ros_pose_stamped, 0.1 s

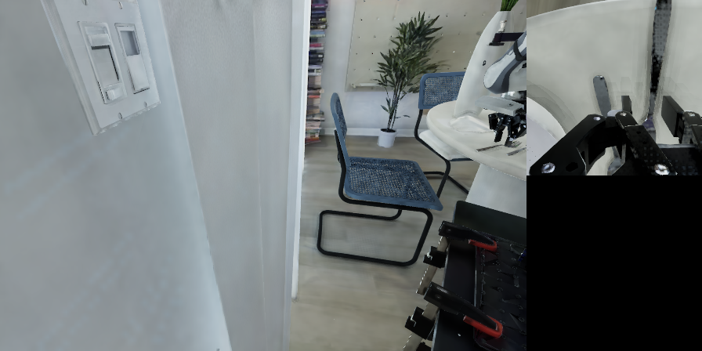R 734 78 35, 13 -14 -98, 68 73 -1, 32. Camera -488 285 433, 69 51 -52, 58 -81 -2
pose: {position: {x: 0.7339, y: 0.0776, z: 0.0347}, orientation: {x: 0.363, y: 0.927, z: -0.041, w: 0.086}}
gripper: {position: 0.0315}

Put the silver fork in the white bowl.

pose: {position: {x: 0.7447, y: 0.0793, z: 0.0176}, orientation: {x: 0.368, y: 0.925, z: -0.038, w: 0.089}}
gripper: {position: 0.0312}
